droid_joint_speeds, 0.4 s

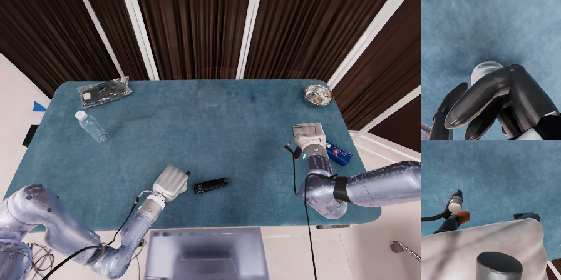R joints 69 -71 -1 -110 8 79 -52, 439 -319 130, 7 -1 -100, 97 -21 7, 74, tips 1 82 133, -7 143 150, -15 76 83, -32 81 78, -49 78 72. L joints -59 -102 12 -100 43 84 55, 337 98 30, 7 -21 -98, 83 -54 17, 61, tips 8 84 129, 24 136 145, 24 81 83, 41 86 74, 58 82 68. Camera 146 -1 725, 48 -2 -88, -3 -100 1

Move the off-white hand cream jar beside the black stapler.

[0.00, 0.00, 0.00, 0.00, 0.00, 0.00, 0.00, 0.17, 0.000, 0.000, 0.000, 0.000, 0.002, 0.000, 0.000, 0.000, 0.000, 0.000, 0.000, 0.000, 0.000, 0.000, 0.000, -0.07, 0.19, -0.06, -0.36, -0.05, 0.09, 0.13, 0.20, 0.001, -0.007, 0.006, -0.001, 0.008, 0.000, 0.000, 0.000, 0.000, 0.000, 0.000, 0.000, 0.000, 0.000, 0.000]
